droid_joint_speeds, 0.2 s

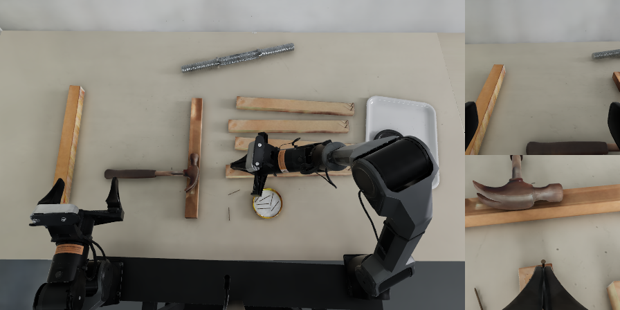R joints 26 115 -40 -71 -48 24, 265 -12 47, 11 81 -57, 99 -15 -2, 0. L joints 1 0 0 -1 18 2, 181 305 190, 96 3 -27, 2 -100 -5, 106. Camera 1 4 851, 34 -1 -94, -2 -100 0

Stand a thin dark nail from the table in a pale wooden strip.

[0.01, 0.04, 0.00, 0.04, -0.01, -0.04, 1.00, 0.00, 0.00, 0.00, 0.00, 0.00, 0.00, 0.00]
